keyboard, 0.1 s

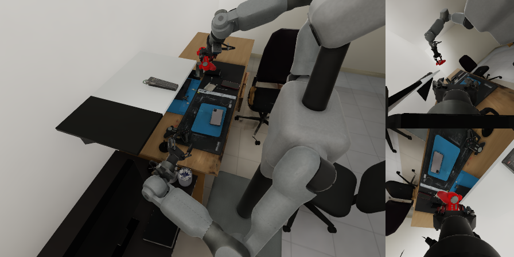R 71 557 999, -16 83 53, -98 -9 -16, 49. L -35 707 548, 42 -1 91, 70 65 -31, 89. Camera 963, 0 76 65, 100 0 0

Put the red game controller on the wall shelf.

R> a33 r3 s5 k2 e3 j3 x42
